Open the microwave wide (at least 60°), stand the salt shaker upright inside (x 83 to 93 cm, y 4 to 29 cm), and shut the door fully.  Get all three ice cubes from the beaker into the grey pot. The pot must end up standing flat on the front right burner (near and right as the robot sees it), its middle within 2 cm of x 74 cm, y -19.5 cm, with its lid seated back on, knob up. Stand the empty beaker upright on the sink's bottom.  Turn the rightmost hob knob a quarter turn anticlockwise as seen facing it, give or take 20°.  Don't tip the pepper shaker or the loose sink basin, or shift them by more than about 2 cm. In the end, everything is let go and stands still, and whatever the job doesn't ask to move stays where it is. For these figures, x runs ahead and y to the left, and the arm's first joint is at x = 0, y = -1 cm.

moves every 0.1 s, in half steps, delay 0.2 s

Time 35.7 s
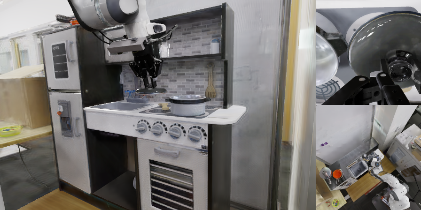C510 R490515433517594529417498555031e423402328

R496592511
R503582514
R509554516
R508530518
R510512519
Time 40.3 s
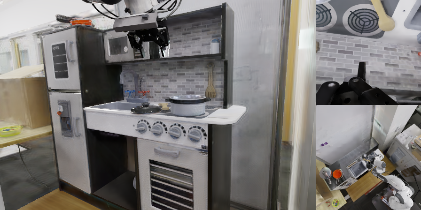C510 R500482438520577560405500532077e421396315

R530436558515490499500
R522462544512492502500
R518478532507494503500
R515488523506496502500
R513492518506496502500
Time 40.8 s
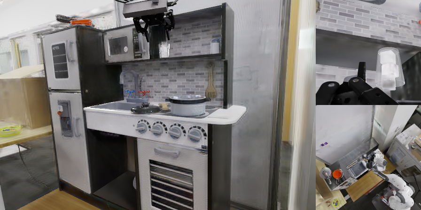C510 R504470445520572566404502527077e423396314

R514492514506496502500
R515492512506496502500
R513494511
R507494509
R502496505
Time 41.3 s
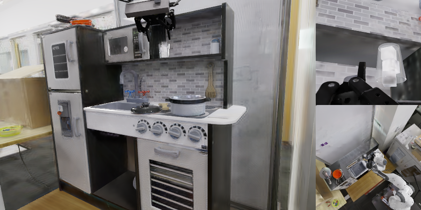C510 R505470446519572567403501526077e425397314

R497496501
R496498499
R497498497
R497500497
R498502495
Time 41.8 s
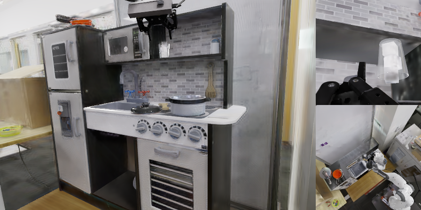C510 R506469447517571569403499525077e426398314

R498502495
R500502496
R498502495
R497502497
R497502497
R497502497
R499500497
R499500497
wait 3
R503504510
R506510524
R512518543
R518526560
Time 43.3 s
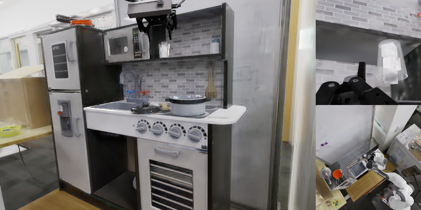C510 R505470447517571568403499525077e427399315

R527530576
R532536585
R534536581
R535534573
R531524554
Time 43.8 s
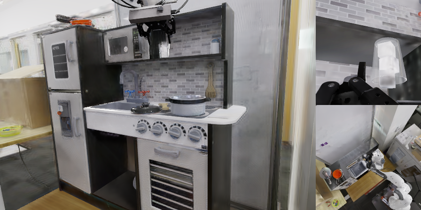C510 R505473456517572568403501524077e429402320

R528516540
R524510528
R519508522
R516508519
R515510518
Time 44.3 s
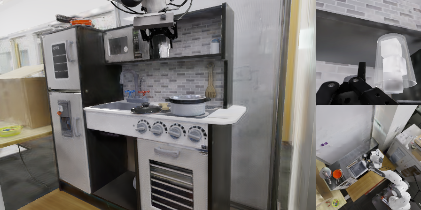C510 R508475460517571569403500524077e432407324

R511512517
R508510512
R506506507
R503500503
R500496500
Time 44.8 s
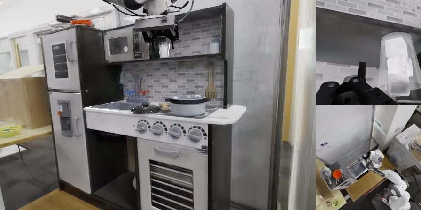C510 R509477463518571568403499525077e434408326

R497496497
R495498496
R495498496
R495498496
R496498494
R496498494
R496498494
R496498494
R496498494
R498500495
R498500495
R498502495
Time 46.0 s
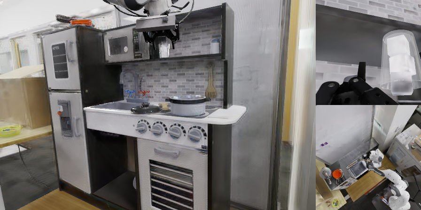C510 R510476463518571568403500525077e434409326

R498502495
R500502496
hold
hold
hold
